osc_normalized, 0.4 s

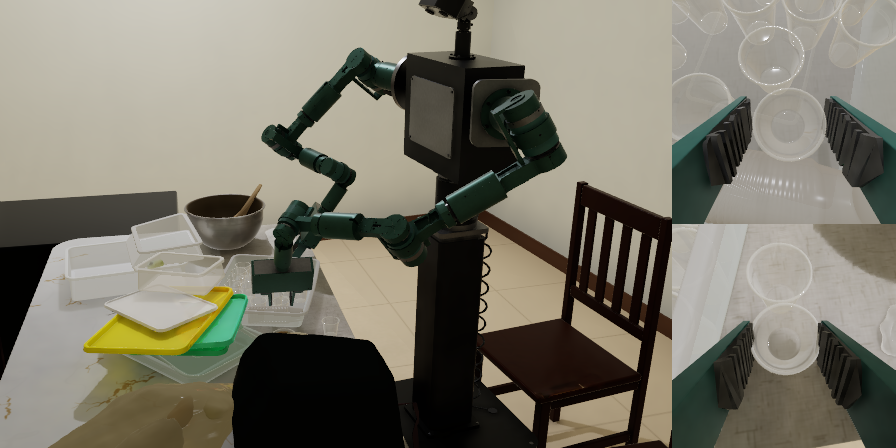R 325 -284 40, 54 -15 -83, -26 -96 1, 41. L 443 -1 45, -11 -55 -83, -98 20 0, 48. Camera 902 1676 888, -32 -88 -34, -94 34 0

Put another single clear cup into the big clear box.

[-0.004, -0.001, 0.049, -0.006, 0.002, -0.003, 0.00, 0.001, 0.001, 0.048, -0.001, 0.002, 0.000, -0.20]
